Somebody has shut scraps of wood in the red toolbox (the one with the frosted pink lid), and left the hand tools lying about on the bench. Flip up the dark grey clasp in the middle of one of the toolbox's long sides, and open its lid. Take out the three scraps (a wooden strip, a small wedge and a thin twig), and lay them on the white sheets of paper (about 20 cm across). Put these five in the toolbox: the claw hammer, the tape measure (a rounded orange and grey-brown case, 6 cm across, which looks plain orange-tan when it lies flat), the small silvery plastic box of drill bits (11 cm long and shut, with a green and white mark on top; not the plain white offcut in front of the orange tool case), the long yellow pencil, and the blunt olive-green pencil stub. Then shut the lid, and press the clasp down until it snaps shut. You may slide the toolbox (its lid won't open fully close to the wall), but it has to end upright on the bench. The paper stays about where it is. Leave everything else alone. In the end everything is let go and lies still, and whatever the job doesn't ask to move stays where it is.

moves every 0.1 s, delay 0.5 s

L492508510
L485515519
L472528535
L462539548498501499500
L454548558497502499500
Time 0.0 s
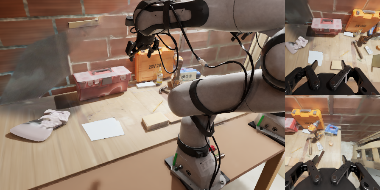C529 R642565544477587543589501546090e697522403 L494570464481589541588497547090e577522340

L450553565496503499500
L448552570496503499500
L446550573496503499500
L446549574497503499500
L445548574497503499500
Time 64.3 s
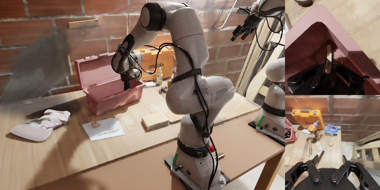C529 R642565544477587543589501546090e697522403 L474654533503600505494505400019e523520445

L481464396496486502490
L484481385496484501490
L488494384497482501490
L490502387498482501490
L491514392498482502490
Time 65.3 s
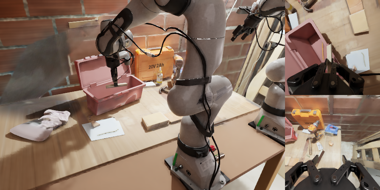C529 R642565544477587543589501546090e697522403 L458620495503600507514507401019e530500413

L501543441499490501490
L504543459500493500490
L507540479500497500490
L508537490
L507530495
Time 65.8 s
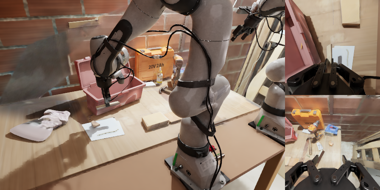C529 R642565544477587543589501546090e697522403 L451634462501600507536506407019e530498405

L508524498
L508517500
L507512500
L506508500
L505505499
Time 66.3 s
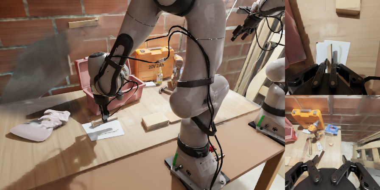C529 R642565544477587543589501546090e697522403 L449648449499600507543506410019e525500408

L505504499
L504504499
L504503499
L504502499
L504501499
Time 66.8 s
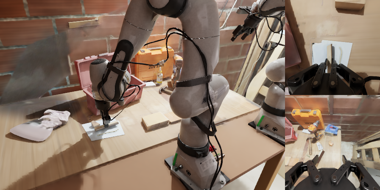C529 R642565544477587543589501546090e697522403 L450655449499600506543506410019e522503413

L504501499
L504501499
L504501499
L504501499
L504501499
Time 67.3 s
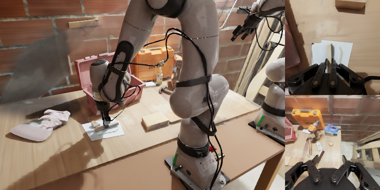C529 R642565544477587543589501546090e697522403 L450656449499600506543506410019e521503414

L504501499
L504501499
L504501498
L504501499
L504500499
L504500499
L504500499
L504500499
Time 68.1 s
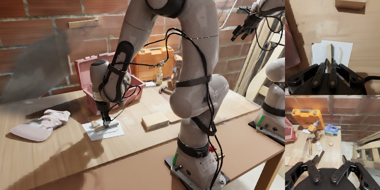C529 R642565544477587543589501546090e697522403 L450656449499600506543506410019e521503414

L504500499
L503500499
hold
hold
hold
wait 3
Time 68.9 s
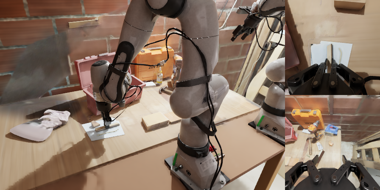C529 R642565544477587543589501546090e697522403 L451656449499600506542506410019e521503414

hold
L500498499500499499514
L500498499500499499514
L500498500500499499514
L498497500501499500508
L495486502
L494477502
L495463502
L497453501
L518455512499502501500
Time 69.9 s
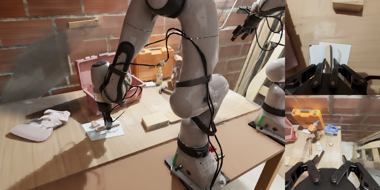C529 R642565544477587543589501546090e697522403 L452657448501600506543505410033e521503414

L539462523499503501500
L562476534499505501500
L575488540499506501500
L581495542499506500500
L580498542499506501500
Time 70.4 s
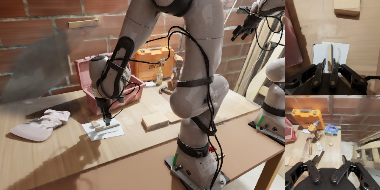C529 R642565544477587543589501546090e697522403 L452649449501600507544505410033e525500408

L577498541499506501500
L575497542499506502500
L574497543499506502500
L574497544500506502500
L575497545500506501500
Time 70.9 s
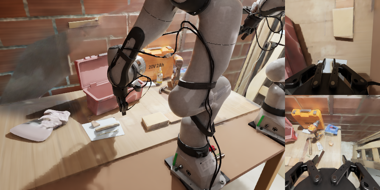C529 R642565544477587543589501546090e697522403 L475642461504600506539504408033e537496399

L576497546500506501500
L578497547501505500500
L578498549501505500500
L578498552500505499500
L579500554500505499500
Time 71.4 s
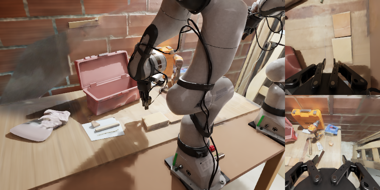C529 R642565544477587543589501546090e697522403 L505642475505600503532501405033e543496398

L578504554499505498500
L577506554498504497500
L566508548498504497500
L556508542498503497500
L542508534498502498500
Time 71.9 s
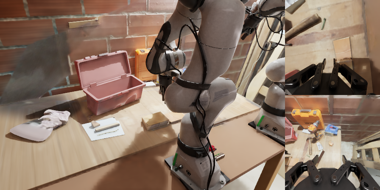C529 R642565544477587543589501546090e697522403 L534640488505600503525501403033e548496401

L531507528
L520506521
L513505517
L508504514
L507504512
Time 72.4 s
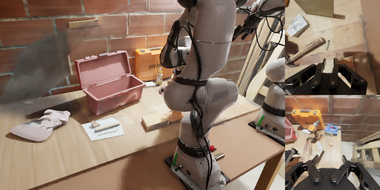C529 R642565544477587543589501546090e697522403 L558640501507600502519501402033e550497410

L507503512
L507503512
L506504511
L504504508
L502504504
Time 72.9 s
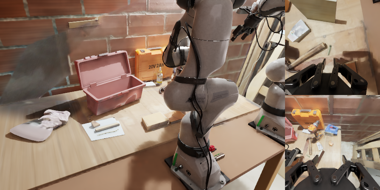C529 R642565544477587543589501546090e697522403 L563641504508600501519499402033e550498414

L500502501
hold
L498498499
L498497499
L498497499
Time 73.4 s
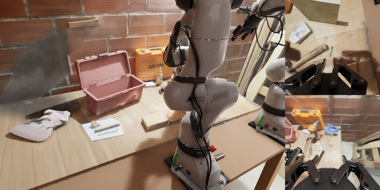C529 R642565544477587543589501546090e697522403 L565642507508600500519499402033e550499417

L498497499
L498497499
L498497499
L498497499
L498497498
L498498498
L499499497
L499500497
L499501496
L499501496
L499501497
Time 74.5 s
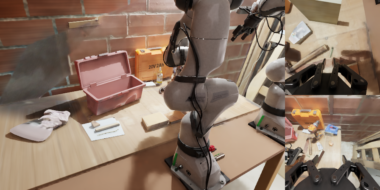C529 R642565544477587543589501546090e697522403 L565642508508600500519499402033e550500418

hold
hold
hold
hold
hold
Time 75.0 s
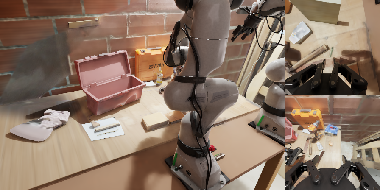C529 R642565544477587543589501546090e697522403 L565642508507600500518499402033e550499417

L504509501500507503500
L509519501499514505500
L513528501499516506500
L518535503499514505500
L517537505499509502500
L515537507500505500500
L511532509500503499500
L508528510
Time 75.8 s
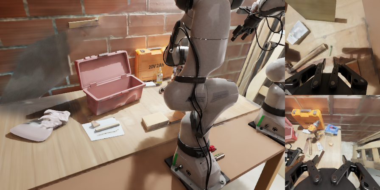C529 R642565544477587543589501546090e697522403 L564643506503600500511499401033e550500418

L507522510
L507519511
L507516512
L507515512
L507514512
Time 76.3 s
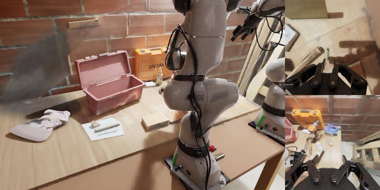C529 R642565544477587543589501546090e697522403 L567652505499600498501498400033e550502425

L507514511
L507513511501500499492
L507513511501500499492
L507513511501500499492
L507513511
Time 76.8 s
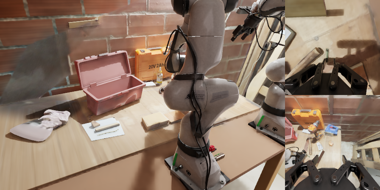C529 R642565544477587543589501546090e697522403 L567655505499600498501498400033e549504428

L507513510
L507513510
L507512510
L507512510
L507512511
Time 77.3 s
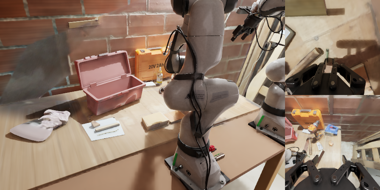C529 R642565544477587543589501546090e697522403 L567656505499600499501499400025e549504429

L507511511
L506511509
L505509506
L504509503
L503509501
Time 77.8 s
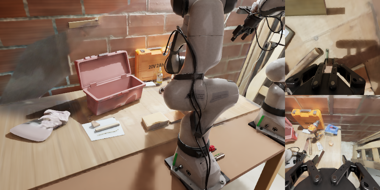C529 R642565544477587543589501546090e697522403 L567657505499600499501499400025e549504429

L503509500
L502508499
L502508498
L501507497
L501505498
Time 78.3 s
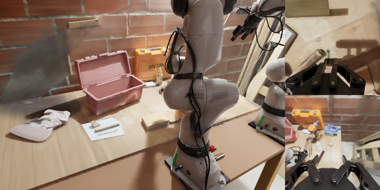C529 R642565544477587542589501546090e697522403 L568658507499600500501500400025e550505431

L501503499
L501503499
L501501499
L501500499
L501500499499500499492
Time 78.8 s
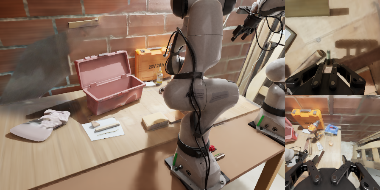C529 R642565544477587542589501546090e697522403 L568659508499600500501500400025e550506432

L501499499499500499492
L501499499499500499488
L501500498499500499495
L501499498499500499483
L501499498499500499487
L501498498499500499488
L501498498499500499491
L501498498499500499491
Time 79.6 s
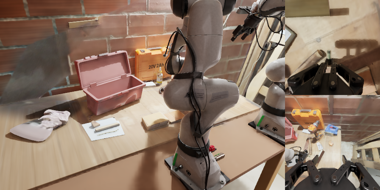C529 R642565544477587542589501546090e697522403 L568659508499600500501500400015e550506432

L501498498499500499491
L501498498
L501498498
L501498498
L500498498
L500498498
L499498499
hold
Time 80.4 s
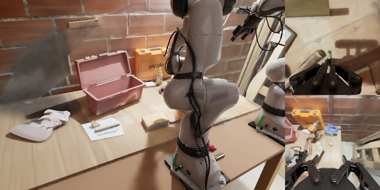C529 R642565544477587542589501546090e697522403 L568659508499600500501500400010e550506432

hold
hold
hold
hold
hold
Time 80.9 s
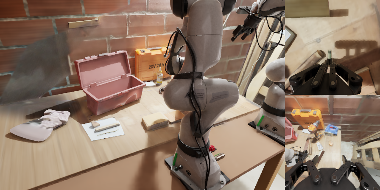C529 R642565544477587542589501546090e697522403 L569659507500600499501499400010e550506432

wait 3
L500483500
L500468500
L486447501501501501491
L473432503502502501491
L447433506503504502491
L429440507503505502491
L417450508503505502491
L412459509503505502491
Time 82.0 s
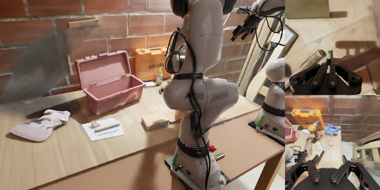C529 R642565544477587542589501546090e697522403 L569655508501600498501498400010e549505429

L412464512502506502491
L414466514502506502491
L413471516502506502491
L412476517502506502491
L409484518502506502491
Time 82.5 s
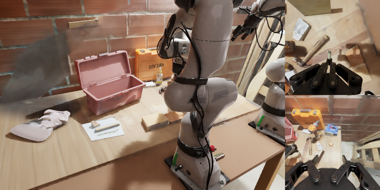C529 R642565544477587542589501546090e697522403 L548632511499600501495501400010e548498413

L406492519502506501491
L404501521501506501491
L403508523501506501491
L402513525500506501491
L401515526500506501491
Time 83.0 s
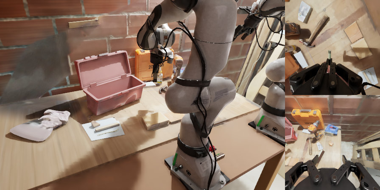C529 R642565544477587542589501546090e697522403 L514619514497600504486504401010e543497409

L424535524500505501491
L446555521500505502491
L470572518500503501491
L484579518
L489574516
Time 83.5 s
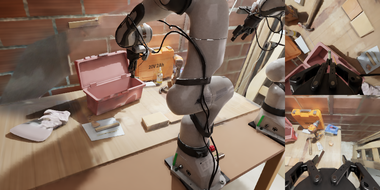C529 R642565544477587542589501546090e697522403 L480615518496600509478508403010e535500416

L490566515
L490553513
L490544512
L490534510
L491529509
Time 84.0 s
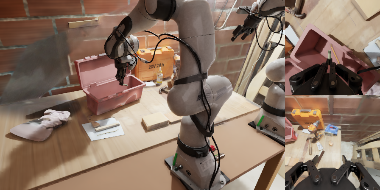C529 R642565544477587542589501546090e697522403 L465632522496600509473507404010e525508429

L491524508
L492521507
L493519507
L493518507
L493517507
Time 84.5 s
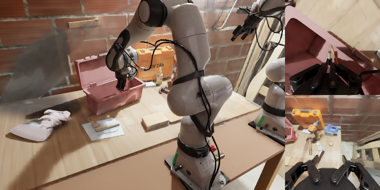C529 R642565544477587542589501546090e697522403 L464648525496600508473507404010e520515438

L493516506
L493515506
L494514505
L494512505
L494512505
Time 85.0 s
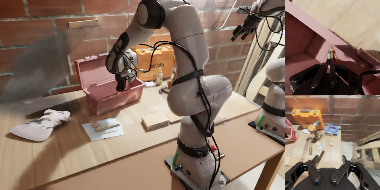C529 R642565544477587542589501546090e697522403 L463652525496600508473507404010e519517439

L494512505
L494512505
L495511504
L496508504
L498504503
hold
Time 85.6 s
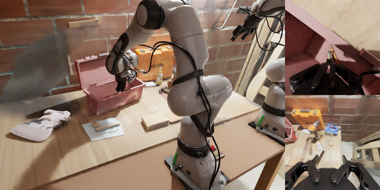C529 R642565544477587542589501546090e697522403 L463653525496600508473507404010e518518440

L500497500
L501497499
L501497498
L501498497
L501498497
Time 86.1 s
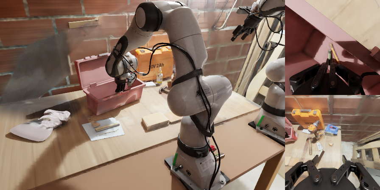C529 R642565544477587542589501546090e697522403 L462656527495599509473508404010e517520442

L501498497
L501498497
L501498497
L502498497
L502498497
L502498497
L502499497
L502500497
L502500497
L502500498
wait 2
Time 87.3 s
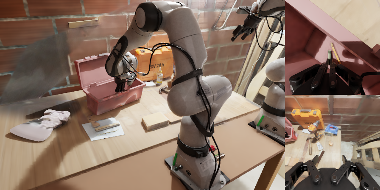C529 R642565544477587542589501546090e697522403 L461656527495599510473508404010e517520442

hold
hold
L499500500499500501515
L499500500499500501515
L499500500499500501515
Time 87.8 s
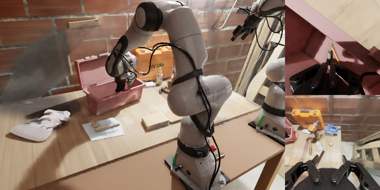C529 R642565544477587542589501546090e697522403 L462655527495599510473508404010e517520442

L499500500500500501507
L499490500
L500480499
L501465497
L502453494
L507437491
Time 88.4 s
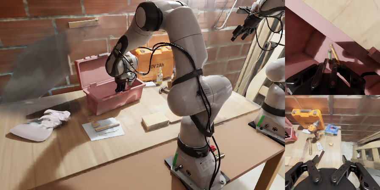C529 R642565544477587542589501546090e697522403 L462655526495599509473508404025e517519441

L511426488
L534432486499500500513
L556443486498502500513
L580463487498503500526
L593480489498504499515
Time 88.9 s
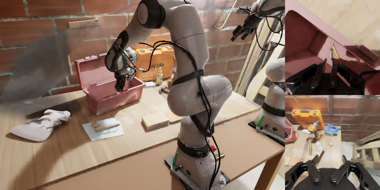C529 R642565544477587542589501546090e697522403 L462646527495599510472508404025e520515437

L597490489498504499527
L595493488498505500515
L592493490499505500527
L591492492499505500515
L589496500499504500523
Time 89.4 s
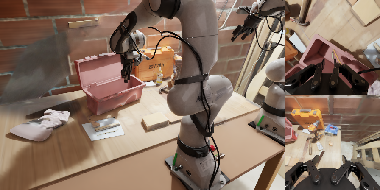C529 R642565544477587542589501546090e697522403 L477623524496600508468506406044e530504424

L589501507499504500512
L586510519499505500510
L583518528498505500500
L579527539498505500500
L576534551498504499500
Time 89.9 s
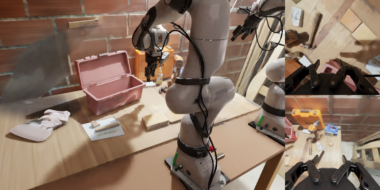C529 R642565544477587542589501546090e697522403 L515621521498600505459504409078e541499415

L575540560498504499500
L576543565498504498500
L575544566498504498500
L573543564498504497500
L562536556498503498500
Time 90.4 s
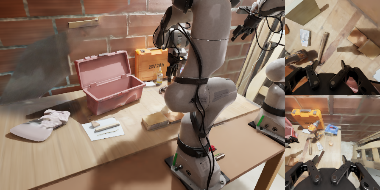C529 R642565544477587542589501546090e697522403 L547623524497600503451501413088e547500418

L551530548498502498500
L536522538
L526516531
L515510523
L509507517
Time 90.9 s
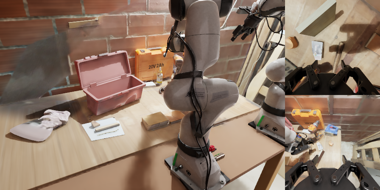C529 R642565544477587542589501546090e697522403 L574636540498600501444500417088e549509438

L505506513
L504505511
L504506510
L504506509
L504506507
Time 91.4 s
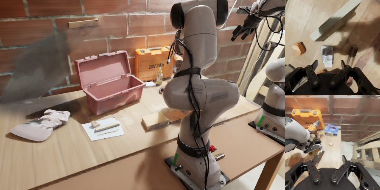C529 R642565544477587542589501546090e697522403 L586642549499600499441499419088e552518449

L503504504
L502502502
hold
L500497499
L499497498
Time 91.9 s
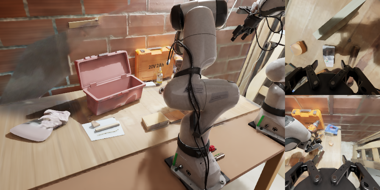C529 R642565544477587542589501546090e697522403 L586642551499600499443499418088e552520450

L499497498
L499498498
L499498498
L499498498
L499498498
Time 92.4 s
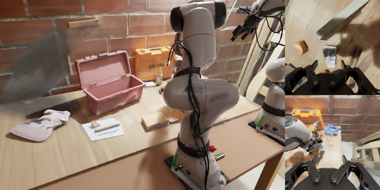C529 R642565544477587542589501546090e697522403 L587644552500600499443499418088e553521452

L499498498
L499498498
L499498498
L499499498
L499500497
L499501497
L499501497
L499501498
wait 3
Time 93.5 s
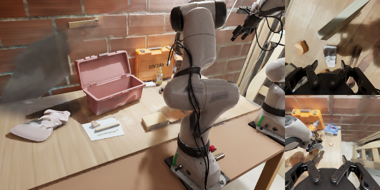C529 R642565544477587542589501546090e697522403 L587643552500600499443499418088e553521452

hold
hold
L504513500500504500500
L508525499500508500500
L509533499500508500500
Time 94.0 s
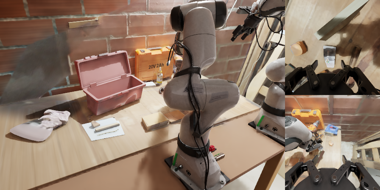C529 R642565544477587542589501546090e697522403 L587643551499600499443499418088e553521452

L511538501500508499500
L509535504500506498500
L506531506500504498500
L504525507501503499500
L503520508501503499500
L502515508
L501513508
L501511508
